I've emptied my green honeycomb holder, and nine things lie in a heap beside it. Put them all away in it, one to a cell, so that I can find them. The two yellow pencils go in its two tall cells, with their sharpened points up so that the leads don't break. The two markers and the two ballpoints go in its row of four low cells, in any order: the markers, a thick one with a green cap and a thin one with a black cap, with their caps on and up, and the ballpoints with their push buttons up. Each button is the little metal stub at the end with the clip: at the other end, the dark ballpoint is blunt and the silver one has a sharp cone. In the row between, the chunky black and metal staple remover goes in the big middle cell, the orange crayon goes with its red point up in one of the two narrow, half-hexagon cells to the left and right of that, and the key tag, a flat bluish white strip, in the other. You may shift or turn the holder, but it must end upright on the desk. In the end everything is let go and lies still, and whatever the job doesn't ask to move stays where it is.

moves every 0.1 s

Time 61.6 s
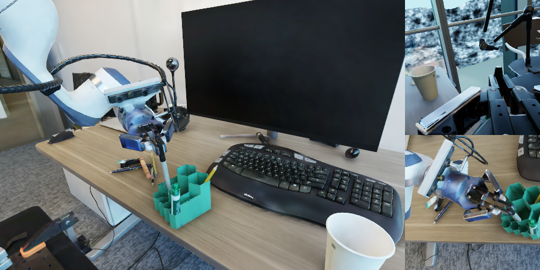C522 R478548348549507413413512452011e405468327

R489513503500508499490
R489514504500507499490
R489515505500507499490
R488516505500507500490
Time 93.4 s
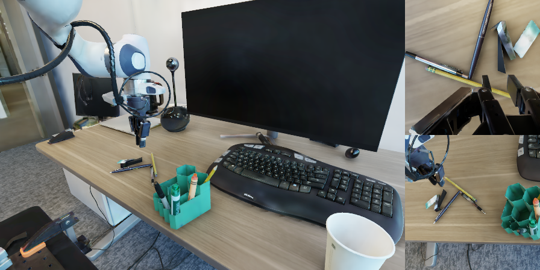C522 R442582423493599487440506580027e420469324

R492532510498498512500
R492527508498499510500
R492524506498500509500
R492522504498500509500
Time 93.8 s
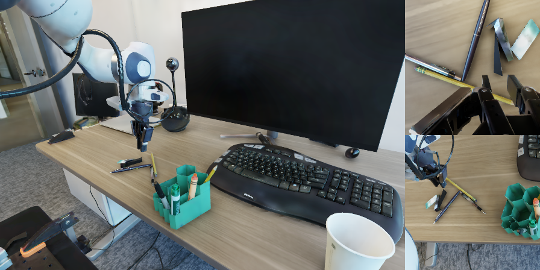C522 R442586424489598486438504578027e422475326

R492522503498500509500
R493523502498500509500
R493523501498500508500
R493520501498501507500
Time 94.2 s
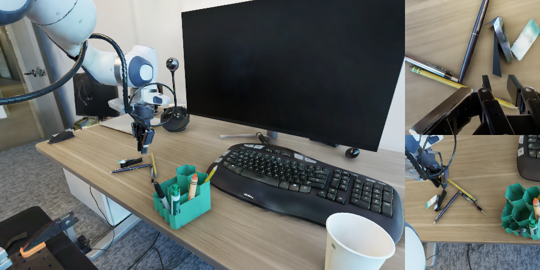C522 R442589425487598486436502577027e422478327

R493517500498501507500
R493515500498502506500
R493513500498502506500
R493513500498502506500
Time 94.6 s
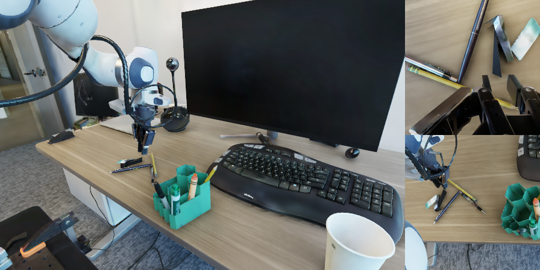C522 R442589425486598486436502577027e423479327

R492513499498502506500
R495512501499501505500
R498509503500501503500
R500503504
